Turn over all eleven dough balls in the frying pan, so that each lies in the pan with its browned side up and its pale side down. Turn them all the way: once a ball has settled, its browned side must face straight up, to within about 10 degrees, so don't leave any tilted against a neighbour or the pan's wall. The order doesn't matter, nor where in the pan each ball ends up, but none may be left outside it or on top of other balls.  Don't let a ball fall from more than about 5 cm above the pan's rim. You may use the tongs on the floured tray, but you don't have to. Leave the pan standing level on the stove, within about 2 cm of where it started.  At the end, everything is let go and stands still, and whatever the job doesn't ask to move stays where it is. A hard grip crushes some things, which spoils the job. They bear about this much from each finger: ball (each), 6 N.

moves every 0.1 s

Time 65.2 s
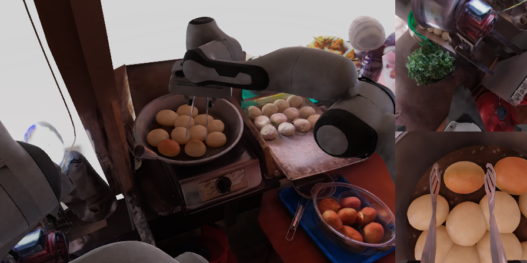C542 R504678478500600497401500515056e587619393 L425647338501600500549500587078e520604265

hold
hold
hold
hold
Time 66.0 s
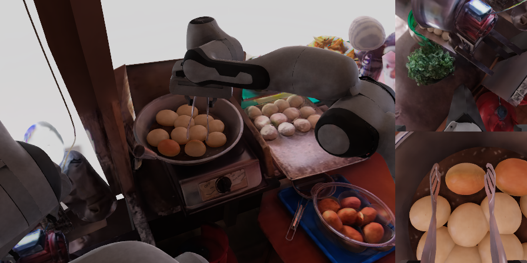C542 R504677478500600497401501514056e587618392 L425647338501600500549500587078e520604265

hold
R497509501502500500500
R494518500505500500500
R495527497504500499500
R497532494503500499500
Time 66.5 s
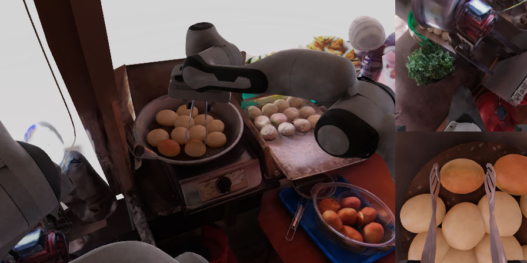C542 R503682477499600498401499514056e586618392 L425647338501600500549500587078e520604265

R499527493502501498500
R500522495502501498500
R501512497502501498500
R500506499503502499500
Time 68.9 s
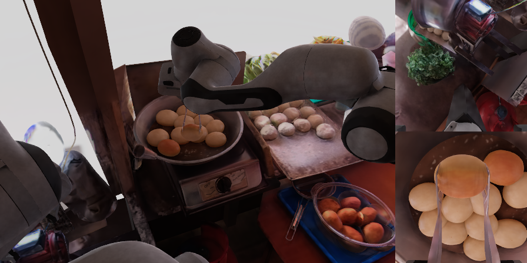C542 R498664467504592539401500511047e590602375 L425647338501600500549500587078e520604265

R496493468523494498500
R497497468523493498500
R497497468523493499500
R498496467523493499500
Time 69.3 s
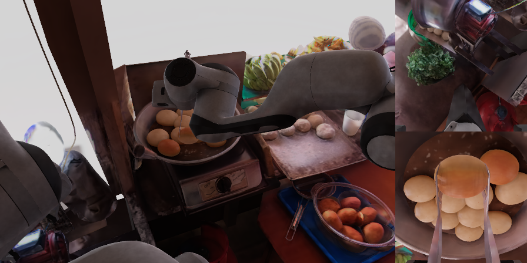C542 R494664458503579562400501503047e592596367 L425647338501600500549500587078e520604265

R499499468523494500500
R500503469523495500500
R502516473522496500500
R504527476521498501500
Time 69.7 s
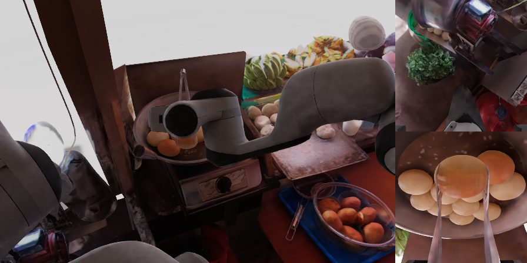C542 R492667448498560580400501497047e593593360 L425647338501600500549500587078e520604265

R505524485516499501500
R505527488516500501500
R503528490519501500500
R501521495516503500500
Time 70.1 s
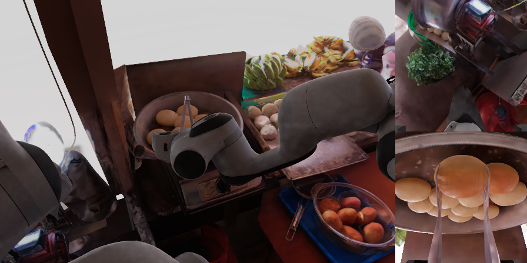C542 R494676441495546589400500495047e591594357 L425647338501600500549500587078e520604265

R499523493517503500500
R497522493519503500500
R498517496518502500500
R498515498515502500500
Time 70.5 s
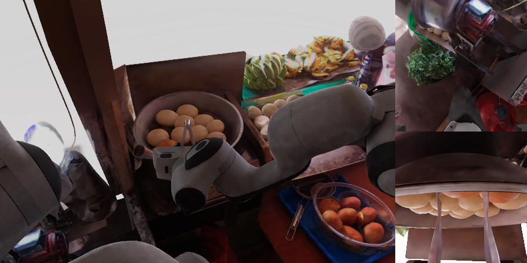C542 R494683437495532595400500495047e586596355 L425647338501600500549500587078e520604265

R498507502510502500514
R498501506506503500510
R499498508504503500500
R499496508504503500495
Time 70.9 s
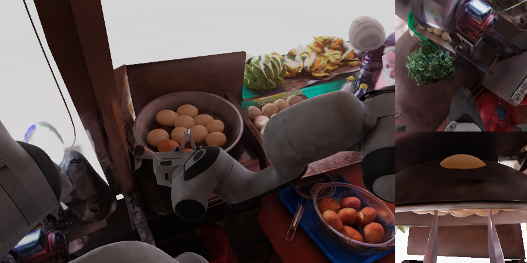C542 R494685436495528596400500495057e584598354 L425647338501600500549500587078e520604265

R498496508504502500500
R498496507503502500500
R497497506503502500500
R496499504
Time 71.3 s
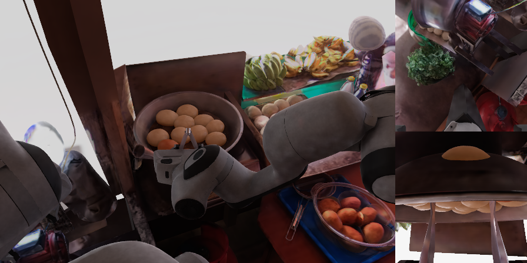C542 R495684438497526597400500497058e584598354 L425647338501600500549500587078e520604265

R495501503
R496502501
R498502501
R500485504495500499500
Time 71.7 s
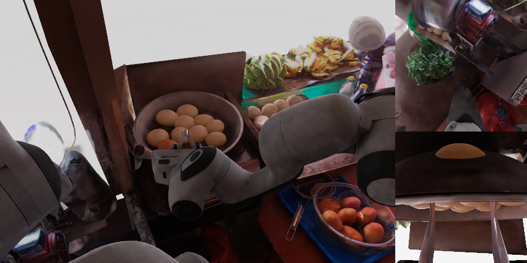C542 R493684438497524597400500497059e583599354 L425647338501600500549500587078e520604265

R501469508490500499500
R502454514482500499500
R505443518477499499500
R510443530474496499500
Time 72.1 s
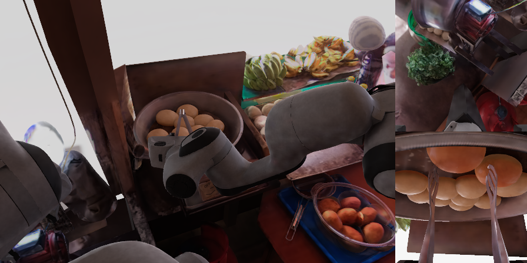C542 R492676442499534594400501499059e586597355 L425647338501600500549500587078e520604265

R514449539474494499500
R516466544476492499500
R515482545479491499500
R512493542482490499500
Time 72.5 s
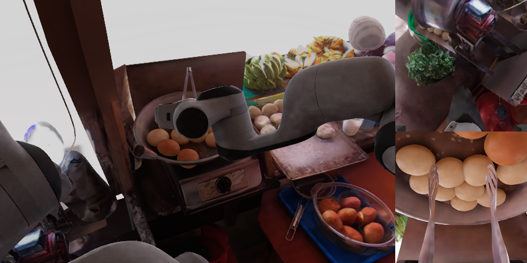C542 R496663457495557582400501493059e594593361 L425647338501600500549500587078e520604265

R508498540484490499500
R505499541484490499500
R501499541485490499500
R500498544485490499500
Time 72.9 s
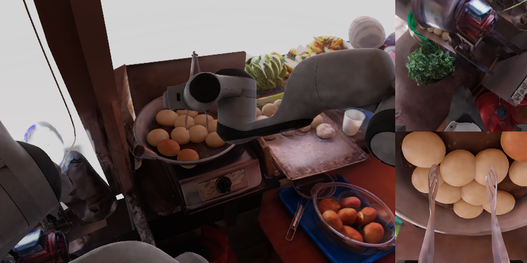C542 R500664469492569572401503486059e595595368 L425647338501600500549500587078e520604265

R499498546486490500500
R498497544487490500500
R498497545487490500500
R498498547487489500500
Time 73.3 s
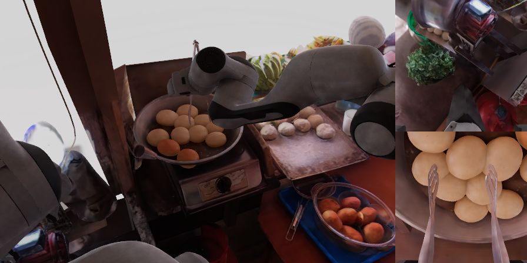C542 R502666482489579560402503478059e594600377 L425647338501600500549500587078e520604265

R498497545487490500500
R498499545487491499500
R497500543487492499500
R495499535489493500500
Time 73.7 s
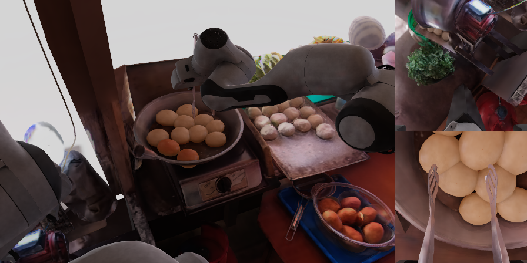C542 R504668494489587549404503472059e592607386 L425647338501600500549500587078e520604265

R494499532491493501500
R494498527492493501500
R495497524492494501500
R496495521493494502500
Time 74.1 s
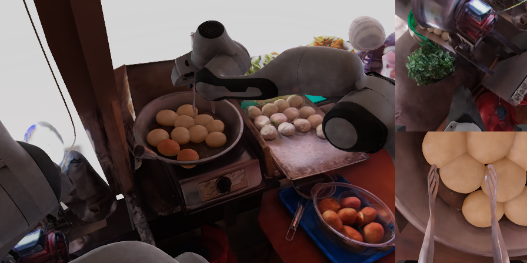C542 R503672501490591541405504468059e590615393 L425647338501600500549500587078e520604265

R496492517495495503500
R496491514496496503500
R497492512496496503500
R498492512495496503500
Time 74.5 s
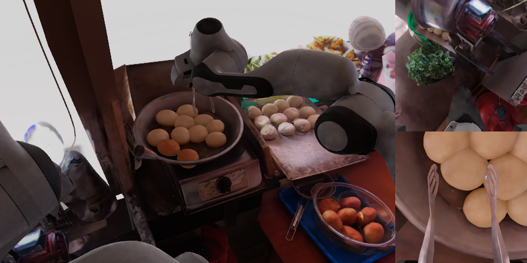C542 R503673503491592538406505467059e588621396 L425647338501600500549500587078e520604265

R498493512495496503500
R499493514495496504500
R499493513495496504500
R499491511496496504500
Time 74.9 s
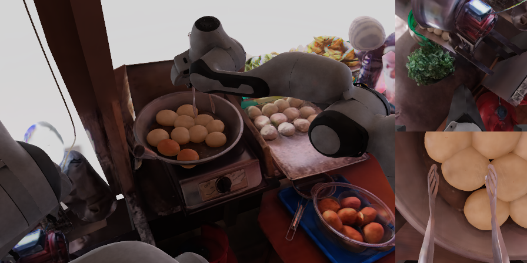C542 R502675505492594534406505466059e587626398 L425647338501600500549500587078e520604265

R499489508498497505500
R499487507498497505500
R500486505498497505500
R500486504498497505500
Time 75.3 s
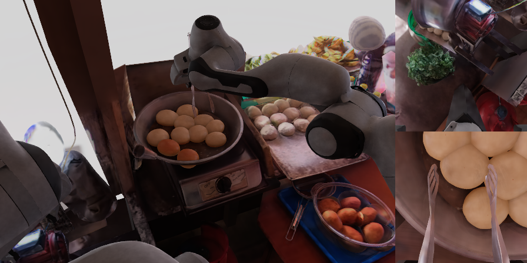C542 R502674506491594533406503465059e587629399 L425647338501600500549500587078e520604265

R501488504499498504500
R502493503
R501498500
hold
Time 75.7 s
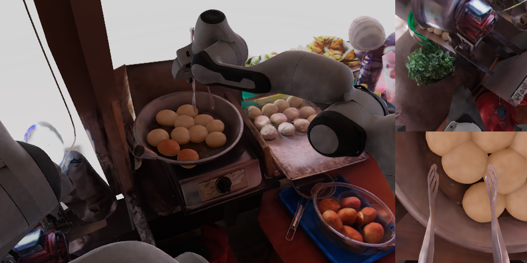C542 R503672508487594532407500464059e588629400 L425647338501600500549500587078e520604265

R498501498
R499501498
hold
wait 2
R500509497
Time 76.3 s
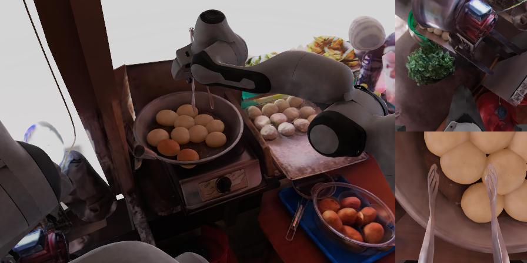C542 R502672507487594532407500463059e588629400 L425647338501600500549500587078e520604265

R500517494
R500524494
R500526494
R502525495
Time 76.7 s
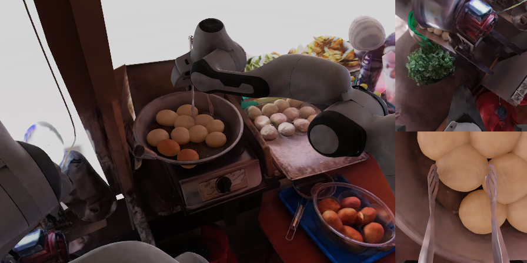C542 R502678506487594531407500462059e588629400 L425647338501600500549500587078e520604265

R503522496
R505517497
R506513498
R506507499
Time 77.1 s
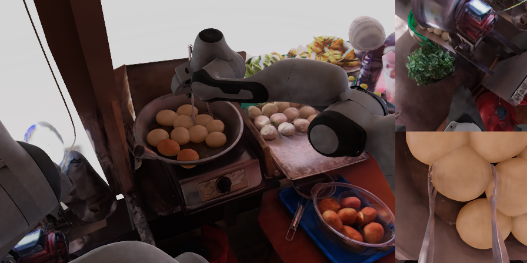C542 R501686505487594530408500461059e588629400 L425647338501600500549500587078e520604265

R505503499
R505499500502502500500
R505496500502502500500
R505495500502502500500
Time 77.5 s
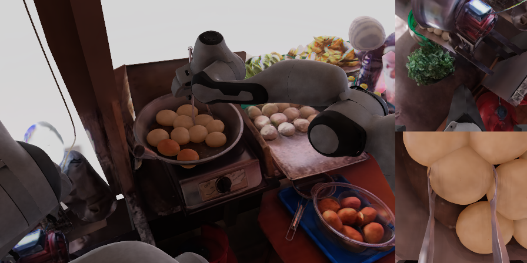C542 R501687504487595530408499461059e588628400 L425647338501600500549500587078e520604265

R505495500502502500500
R505495500502502500495
R505496500502502500495
R504497500502502499495
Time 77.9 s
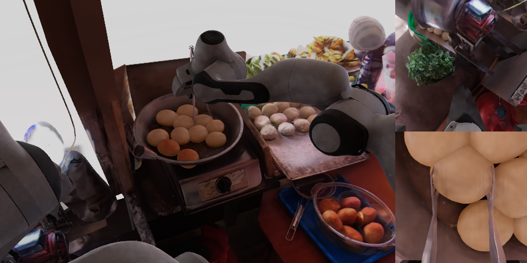C542 R502687505486594531407499462053e588627400 L425647338501600500549500587078e520604265

R503498500501501499495
R501499500501500499495
R500500501501500499495
R499501501501500500495
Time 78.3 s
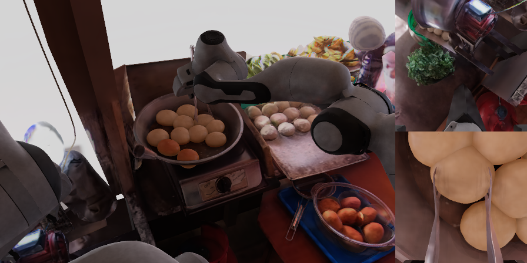C542 R503686504488594532407500463050e589626400 L425647338501600500549500587078e520604265

R499501501500500500495
R500486497504500502509
R502470494509500503500
R505454486514501505500
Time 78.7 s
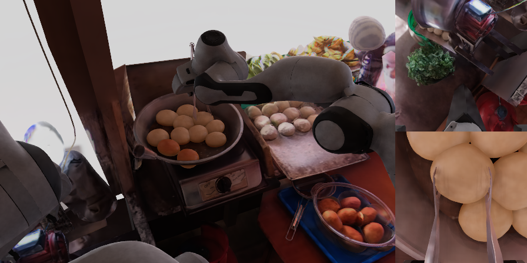C542 R502682505485591538407500463051e590623398 L425647338501600500549500587078e520604265

R509443479517501506500
R513444466518506506500
R515449456518510505500
R515468448515515503500
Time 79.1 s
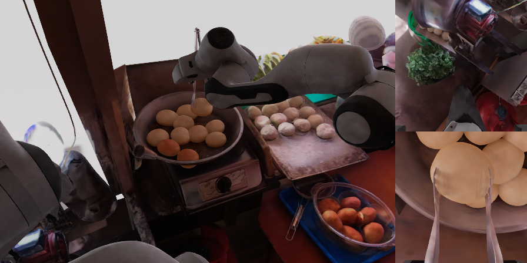C542 R503665499482580557405500469051e594608388 L425647338501600500549500587078e520604265

R513484443512518503500
R510496455507515502500
R507500458507515502500
R506499460509517501500
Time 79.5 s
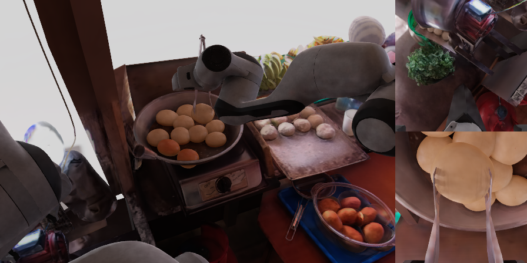C542 R505663484490574567401500485051e595598376 L425647338501600500549500587078e520604265

R505498470508514500500
R504496465508516500500
R503494461509518499500
R503493469508515499500
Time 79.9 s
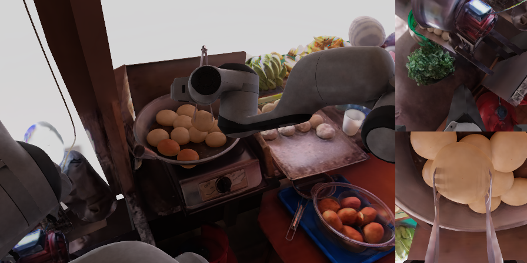C542 R506664473501568574400500501051e595595369 L425647338501600500549500587078e520604265

R500493464509516498500
R500493462510518498500
R501493470509515498500
R497497467511515497500
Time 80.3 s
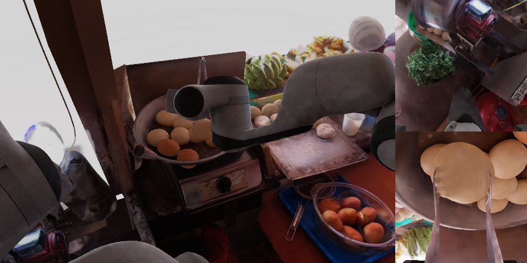C542 R506664462514561578401500517051e594593363 L425647338501600500549500587078e520604265

R497501465514516496500
R498500475511513497500
R494513478513509496500
R492524484516506495500
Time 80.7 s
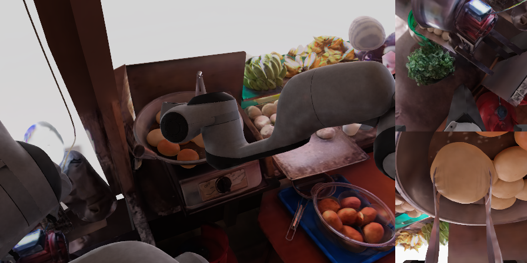C542 R506666452524552582404500528051e591594359 L425647338501600500549500587078e520604265

R493526490515505494500
R491534489517503493500
R489536489519502492500
R490526493516502494500
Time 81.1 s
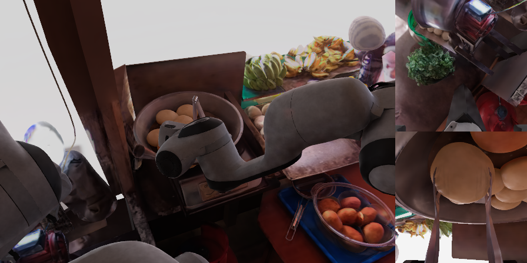C542 R505677448528538588405500530051e585598357 L425647338501600500549500587078e520604265

R490524492516502494500
R490521493517502494500
R490515495516502495500
R490512496514501495500
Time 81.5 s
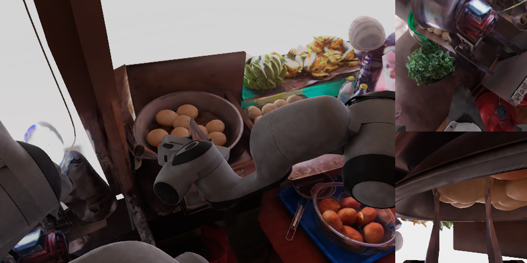C542 R505684445529524592405500530051e579603355 L425647338501600500549500587078e520604265

R490506498510501496514
R491503501506502498506
R492500503505502498500
R491496504504502499495
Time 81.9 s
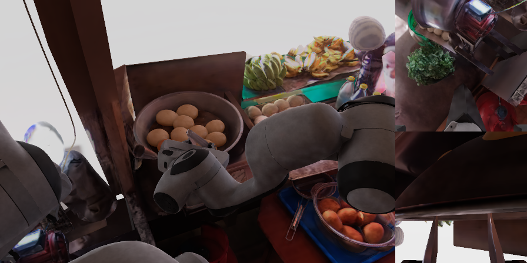C542 R505686444530521593405501530057e577604354 L425647338501600500549500587078e520604265

R491496504504502499500
R490496503504501499500
R491498502503501499500
R493500501
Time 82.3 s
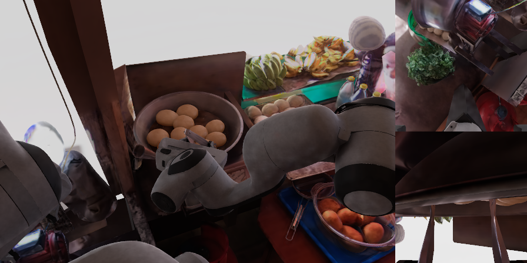C542 R504685445530518593405500531059e576605354 L425647338501600500549500587078e520604265

R496501501
hold
R502484505495501501500
R504466508489501503500
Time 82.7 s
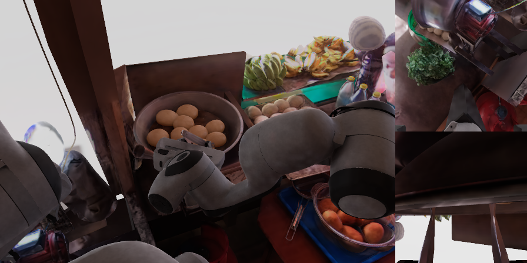C542 R502684446531516594405500531059e575606354 L425647338501600500549500587078e520604265

R507451512482500505500
R510441515475500508500
R514446517471499510500
R515456518471499510500
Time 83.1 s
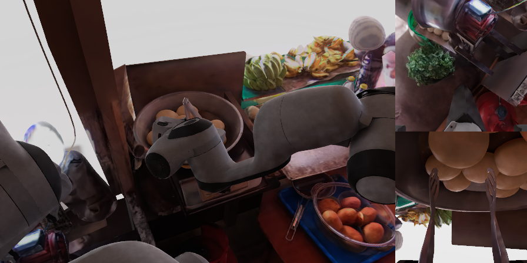C542 R502669451531535588406501533059e582600357 L425647338501600500549500587078e520604265

R515474516471499510500
R512489515472498510500
R509499514472498510500
R508501515473498510500
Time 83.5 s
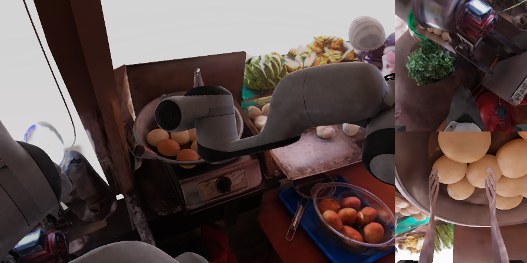C542 R506665458528560575406502533059e589596361 L425647338501600500549500587078e520604265

R507500516473498510500
R506498517474498511500
R505500515476498511500
R503502513480498510500
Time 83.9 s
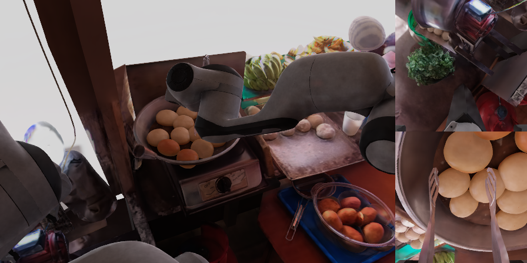C542 R509666463523578558406503534059e591596366 L425647338501600500549500587078e520604265

R501504511483498509500
R498505507487498507500
R496505506490498507500
R495505505492498506500
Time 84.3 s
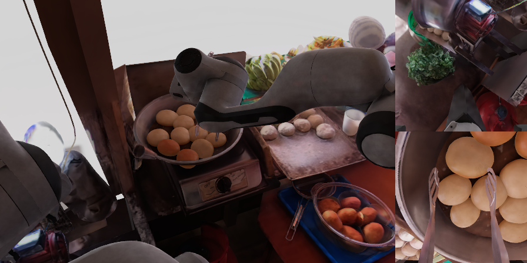C542 R511669466520585548406503533059e592597369 L425647338501600500549500587078e520604265

R496505504492498506500
R497505505492498506500
R497503505492498506500
R497500505494498506500
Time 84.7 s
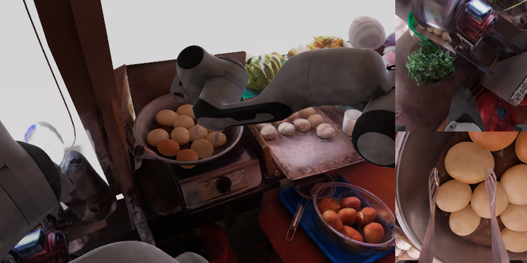C542 R511671467519589543406504533059e592598370 L425647338501600500549500587078e520604265

R496498503496498505500
R496496501497498505500
R496496500498498505500
R496495500498498505500
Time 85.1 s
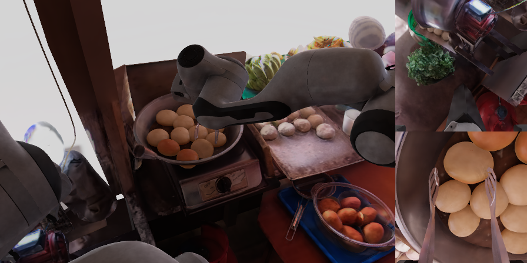C542 R510672467518589542406503533059e591598371 L425647338501600500549500587078e520604265

R497495500498498504500
R499496500498499503500
R500496500
R501497499
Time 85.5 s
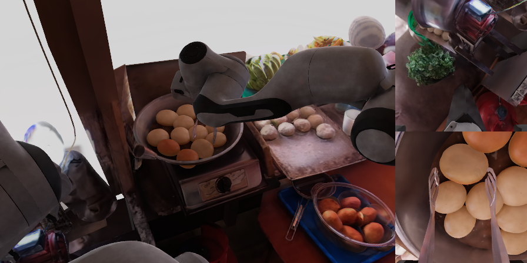C542 R510671468515590540405501532059e592598372 L425647338501600500549500587078e520604265

R501497498
R501498497
R501498497
R502499498
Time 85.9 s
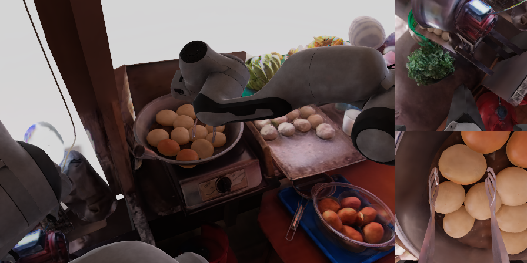C542 R509671468514590540405501532059e592598372 L425647338501600500549500587078e520604265

R502500498
R502500498
R502501498
R502501498
R502501498
R502501498
R502500499
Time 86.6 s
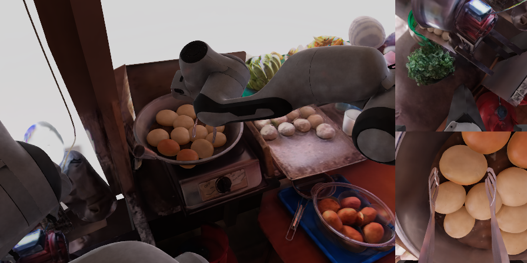C542 R510671467514590540405501532059e592598372 L425647338501600500549500587078e520604265

hold
hold
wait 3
R501501504496500502500
R502501507491500503500
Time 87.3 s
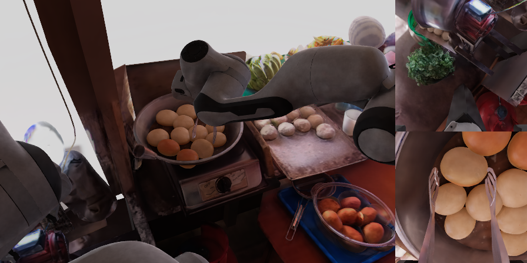C542 R510671467513591538405501532059e593598372 L425647338501600500549500587078e520604265

R504503513486500505500
R505504520483500506500
R502506524482500507500
R499510526481499507500
